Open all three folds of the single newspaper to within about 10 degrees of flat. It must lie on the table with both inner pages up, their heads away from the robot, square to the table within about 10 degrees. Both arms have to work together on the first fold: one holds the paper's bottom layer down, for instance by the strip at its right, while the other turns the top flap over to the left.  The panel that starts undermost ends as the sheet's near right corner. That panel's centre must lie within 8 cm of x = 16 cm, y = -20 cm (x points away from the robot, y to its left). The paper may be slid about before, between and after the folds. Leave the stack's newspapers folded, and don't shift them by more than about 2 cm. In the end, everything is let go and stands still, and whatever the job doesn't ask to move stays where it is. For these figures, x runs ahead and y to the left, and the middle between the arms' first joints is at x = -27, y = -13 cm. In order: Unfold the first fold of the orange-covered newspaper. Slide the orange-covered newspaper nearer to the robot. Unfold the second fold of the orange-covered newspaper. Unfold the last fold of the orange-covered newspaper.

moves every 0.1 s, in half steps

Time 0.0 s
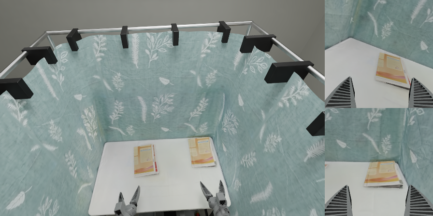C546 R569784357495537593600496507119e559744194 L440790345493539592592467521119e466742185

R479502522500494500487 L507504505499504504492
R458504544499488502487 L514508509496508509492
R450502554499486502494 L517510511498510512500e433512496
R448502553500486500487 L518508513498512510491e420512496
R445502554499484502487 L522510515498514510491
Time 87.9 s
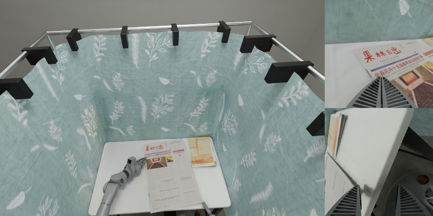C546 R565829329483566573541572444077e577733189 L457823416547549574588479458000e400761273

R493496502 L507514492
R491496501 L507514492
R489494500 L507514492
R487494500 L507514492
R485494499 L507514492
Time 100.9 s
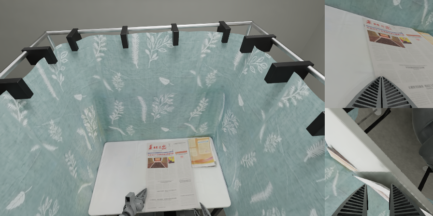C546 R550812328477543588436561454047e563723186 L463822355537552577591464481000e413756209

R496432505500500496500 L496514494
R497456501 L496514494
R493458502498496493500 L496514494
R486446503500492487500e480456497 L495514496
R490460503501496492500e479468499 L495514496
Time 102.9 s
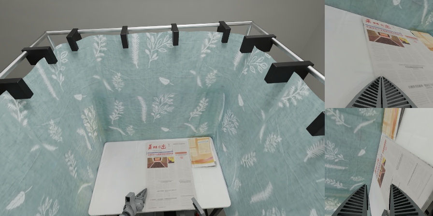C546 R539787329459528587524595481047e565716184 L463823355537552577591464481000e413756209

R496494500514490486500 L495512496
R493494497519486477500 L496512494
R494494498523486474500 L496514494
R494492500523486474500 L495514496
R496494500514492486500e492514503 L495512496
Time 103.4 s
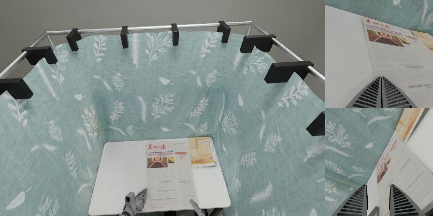C546 R538787328454523585544590499047e566719184 L463823355537552577591464481000e413756209

R499492504e489508502 L496512494
R501496503 L496514494
L495514496
R497496501 L495512496
R497496501 L496512494
L496514494
L495514496
L495512496
L495512496
R500520506500500487494 L496514494
R501540513501500475494 L496514494
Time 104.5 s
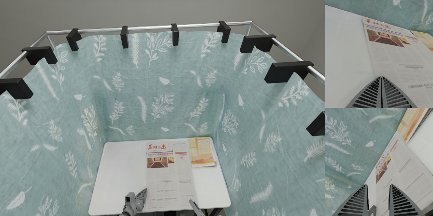C546 R537789329454525585550587501043e564720185 L463823355537552577591464481000e413756209

R507546522503500469488 L495512496
R509548522504500467492 L495512496
R509548522501500468488 L496514494
R509548522501500468492 L496514494
R507548522501498468488 L495512496
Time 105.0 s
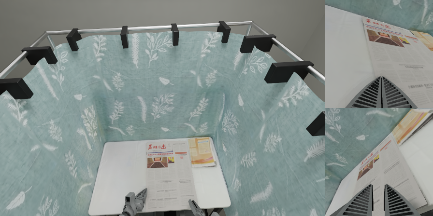C546 R537802333462537585573568503021e562727187 L463823355537552577591464481000e413756209

R507548522501496468492 L495512496
R500540528501494468491 L496514494
R493534536501494468495 L496514494
R486534537501492470495e502554522 L495512496
R487534540501490470500 L495512496
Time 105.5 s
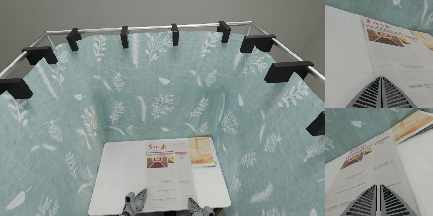C546 R536813339468546583588547508006e562736190 L463823355537552577591464481000e413756209

R492534533500492477494 L496514494
R493530525502494484500 L496514494
R497522514501498492500 L495512496
R500516506 L495512496
R501518503 L496514494
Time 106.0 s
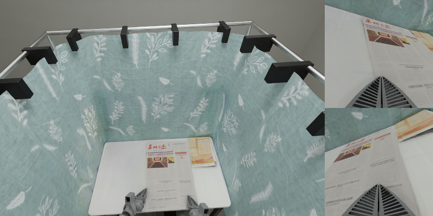C546 R534820344470550582593536512000e564745194 L463823355537552577591464481000e413756209

R501518503 L496514494
R501514503 L495512496
R500508500 L495512496
R500508496 L494514493
R498506489 L494514493
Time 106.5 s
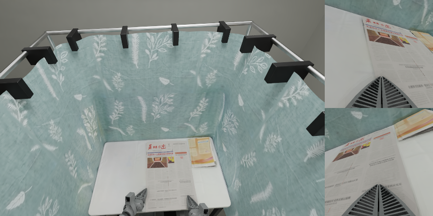C546 R534821345471549582593536512000e563746195 L463823355537552577591464481000e413756209

R496506483 L494512493
R496508483 L494512493
R497508486 L492512493
R497506484 L492514493
R498508482 L492514493
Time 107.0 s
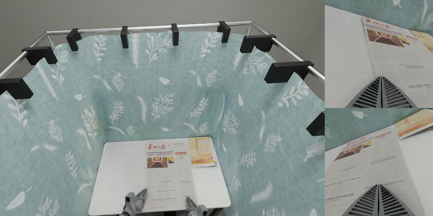C546 R533821343471549582593536512000e563744193 L463822355537552577591464481000e413756209

R497508484 L492514493
R500508489 L491514495
R501508492 L491514495
R501508492 L491514495
R500506494 L493514495
R500506494 L493512495
R502506494 L491512495
R502506494 L491514495
R501506496 L493514495
R501510496 L493510495
R501516496 L491508495
R499514491 L491510495
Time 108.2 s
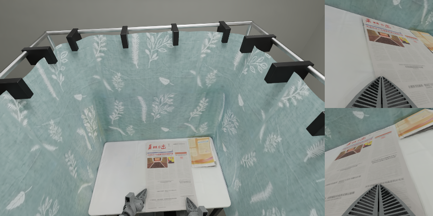C546 R532821341471548582593536512000e563742193 L463822354537552577591464480000e413755209

R500500500500500500500 L500500500500500500500
R500500500
R501500498
hold
R501504498 L498502499
R500506496 L498504499
R498506493 L498504499
R495508490 L496504499
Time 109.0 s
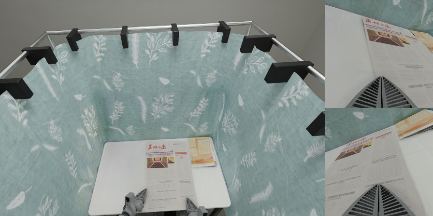C546 R532821341471548583593536512000e563742192 L463822354537552577591463480000e413755209

R495508485 L496504499
R493508485 L494504498
R494508487 L494504498
R494508487 L494504500
R495508485 L494504500
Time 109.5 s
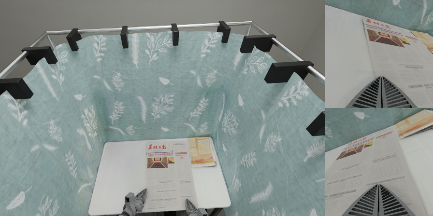C546 R532821339471548583593536512000e563740192 L463822354538552577591463480000e413755209

R496508488 L494504500
R497508492 L494504500
R496508494 L494504500
R496508494 L494504500
R496508494 L494504500
R498508495 L494504500
R498508495 L494504500
R496508494 L494504500
R502490490505494491514 L494496498
R507472488511488483506 L496488499
R517472483516486480508 L500484500497498501500
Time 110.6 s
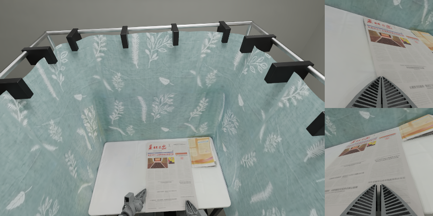C546 R532820337470547583594529517006e565737190 L462822354537552577591464481000e412755209

R528478483519486477500 L502482501
R539490470520488475511 L500488504
R545490466520490475510 L500496506
R544494463519490473515 L498502506
R541494466518490475511 L500504504
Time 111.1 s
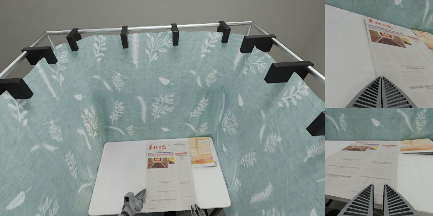C546 R542817329471539588595500531022e573730188 L462821354536554576591464482000e412755209

R525494479512494485506 L502502505
R520496482511496487512 L500502506
R524496481513496483512 L500502504
R523500483510498485507 L500502504
R514496490508498490500 L500500504
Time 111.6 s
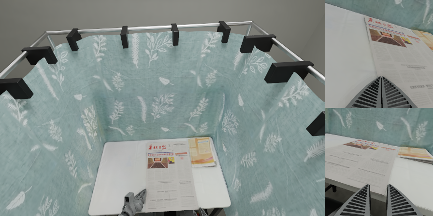C546 R547817323473535590593485534035e574729187 L462822354537553576591463482000e413755209

R511502498507498492500 L499502504
R510506502507498492500 L499506502
R508504507508500495500 L499508502
R505498508506500496500 L499506502
R503498510 L498508499
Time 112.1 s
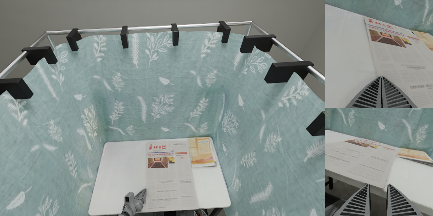C546 R549820322473533591591479535035e574731188 L462822354537552577591463481000e413755209

R503500508 L498510499
R503504508 L498512499
R502504507505500498500 L498514499
R502498507 L497514497
R499494508 L497514497
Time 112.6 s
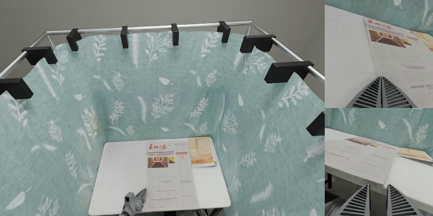C546 R549822322474533591591477535035e573733189 L462823355537552577591463481000e413756209

R499490508 L497514497
R500492506 L497514497
R500492506 L498514495
R500492506 L498514495
R500494504 L496514494
R499496504 L496512494
L498512495
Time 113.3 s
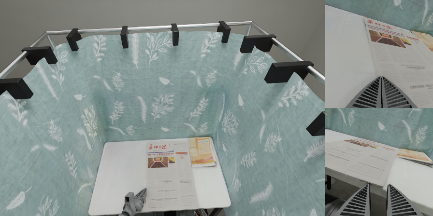C546 R549821323474532591591477534035e573734189 L462823355537552577591463481000e413756209

L498514495
L496514494
L496512494
L498504495
L498496495
L498488495
L501480498
L507484503
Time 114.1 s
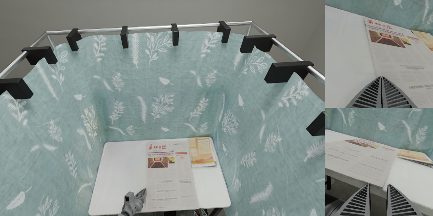C546 R549821323474531591591477534035e573734189 L462821354536553576592464482000e412755209

L512494502
L512502502
L507506505
L500504506
L498502506
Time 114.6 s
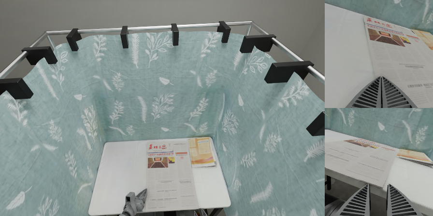C546 R549821323474531591591477534035e573734189 L463822354537554576591464482000e413756209

L500504504
L500506504
L501508503
L499512502
L498514499
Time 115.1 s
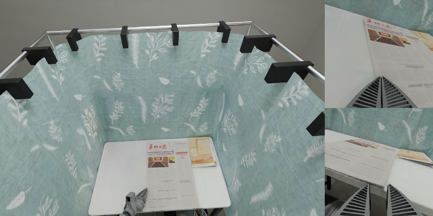C546 R549821323474531591591477534035e573734189 L464822355537552577591463481000e413756210

L496514499
L497514497
L497514497
L497514497
L497512497
L497512497
L497514497
L496514494
L495514490
L494514487
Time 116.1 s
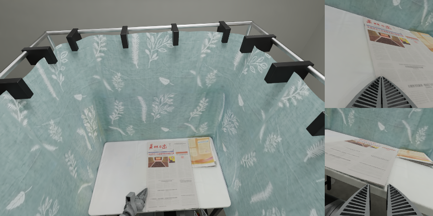C546 R549821323474531591591477534035e573734189 L464822355537551577591463481000e413756209

L494514483
L493514480
L494514483
L495516485
L494516483
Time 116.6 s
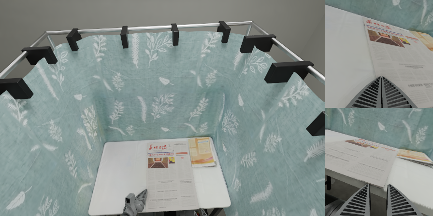C546 R549821323474531591591477534035e573734189 L464822353537551577591463481000e413755208

L494516487
L497516492
L496516494
L496516494
L496516494
L496514494
L496514494
L497514492
L496514494
L496514494
R500504504 L496514494
R502508511 L496514494
R501508513 L496514494
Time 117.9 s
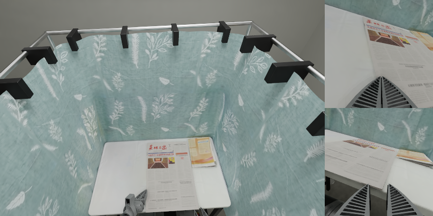C546 R549821325474531591591477534035e573735189 L464823353537551577591463481000e413754207

R501506513 L497514492
R500498511 L496514494
R500492506 L496514494
R497470507500498506500 L497516492
R497454507498496512500 L497516492
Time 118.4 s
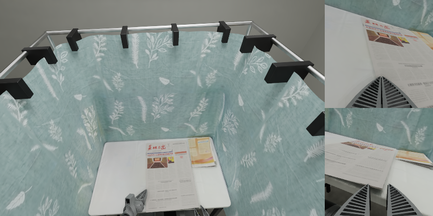C546 R549818328473531591592480534035e575734190 L463822353537551577591463481000e413754207

R492440505496492516500 L497516492
R490434503497490518500 L497516492
R489436502499490521500 L497516492
R484442503500490523500 L497516492
R482454502502492529500 L497516492
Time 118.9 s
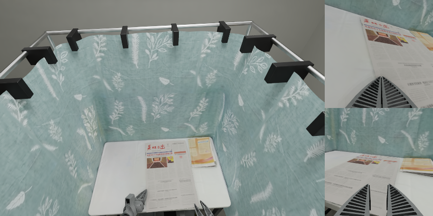C546 R547802330461525589591499541036e583729189 L463822353537551577591463481000e413754207

R485460501503494533500 L497516492
R489472502501498537500 L497516492
R489480502503498537500 L497516492
R491488501499500536500 L497516492
R494490504497500535500 L497516492
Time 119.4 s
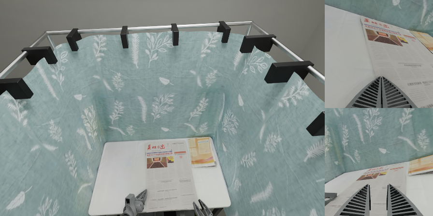C546 R544796330455510589586529541036e587733191 L463822353537551577591463481000e413754207

R493494502495500537500 L497514492
R495498502492500533500 L497514492
R497498501496500518500 L497516492
R496502499 L497516492
L497514492
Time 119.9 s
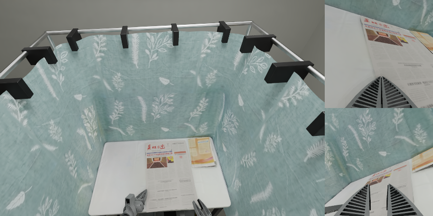C546 R544795331454505589580546539036e589735193 L463823353537551577591463481000e413754207

L497514492
L497516492
L497516492
L497514492
L497514492
R510518480502504488505 L497518492
R520534463504508474505 L499520491
R530542460504510467506 L499520487
R531542463504510467500 L498520482
R530540471505510465505 L500520478495498502500
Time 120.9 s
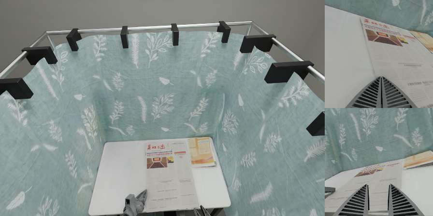C546 R547804323460512591590524536042e581733190 L463822352537551578591464481000e413754207

R527540478503508465500 L501520475493498502500
R525540490502508467505 L501520475493500502500
R500500500500500500500 L500500500500500500500
R500500500500500500500 L500500500
R495510496501498492500
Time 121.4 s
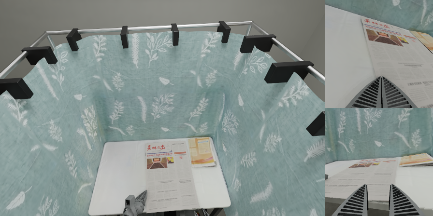C546 R548809320464517592593510535046e575734189 L463822351536551578591464481000e414753206

R509508499
R506498502
R506498502
R506498502
R511508504500502487508 L499506497
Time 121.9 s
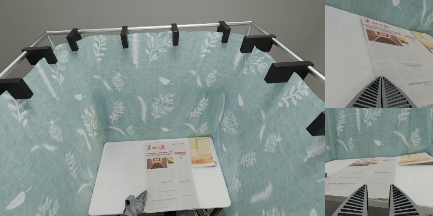C546 R549810320465517592593508535048e574734189 L463822351536551578591464481000e414753205

R514518508502502477508 L500510496
R514524508500502477505 L499512491
R515528510498504476500 L500512487
R510516508499504487500 L500512487
R509512505500502489500 L500512487
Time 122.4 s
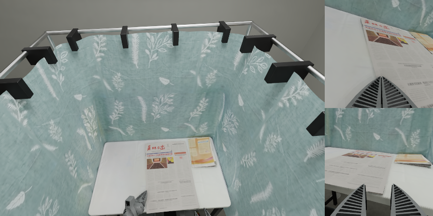C546 R551815322469523592594491533053e569735189 L463822351536550579591464481000e414752205

R509516505499500485500 L501512485
R511516506499502485500 L501512485
R507508505501502492500 L500512487
R507508505500500494500 L500512489
R505510504499500491500 L499514491
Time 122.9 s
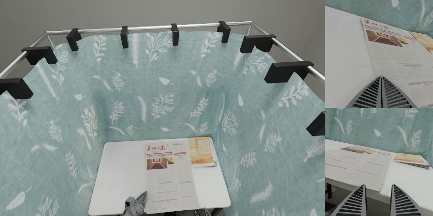C546 R552818323472525593593482533053e567736190 L464822350536550579591464481000e414752204

R507512505499502491500 L501514492
R507512505499502491500 L500512494
R507512503500500489500 L500512494
R506508502498500493500 L500514494
R504504501 L500514494
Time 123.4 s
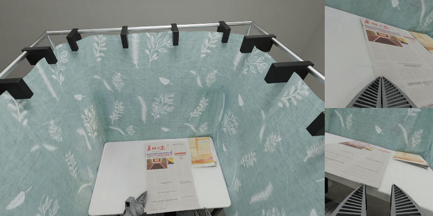C546 R553820324474527593592477533053e565737190 L464823350536550579591464481000e414752204

L500512494
L500512494
L500512494
L500512494
L500512494
L500512494
L500512494
R499504515 L500512494
R496508528 L500512494
